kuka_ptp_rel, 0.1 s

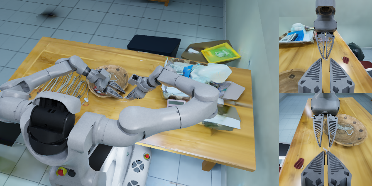R joints 23 -66 -117 -115 49 -23 37, 444 -74 90, 3 57 -82, 100 -5 0, 9. L joints 37 50 49 -102 -27 19 -59, 443 -34 106, -5 -82 -57, -100 6 0, 31. Camera -274 -334 1150, 58 15 -80, 25 -97 -1

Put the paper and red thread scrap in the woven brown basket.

R: GRIP(6.8)
L: PTP_REL {A1 0.04, A2 -0.25, A3 0.17, A4 0.09, A5 0.16, A6 0.01, A7 0.18}
L: GRIP(32.7)
